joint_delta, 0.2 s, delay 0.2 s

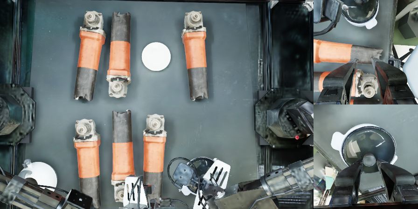R joints 33 4 24 0 62 61, -191 -187 85, 0 -1 -100, 90 -44 1, 26. L joints -31 21 -7 21 54 -46, -218 -21 151, 5 -49 -87, -100 -10 0, 25. Camera 1 -8 852, 5 -3 -100, 1 -100 3

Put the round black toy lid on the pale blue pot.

R499503492500500499474 L500500500500500500499
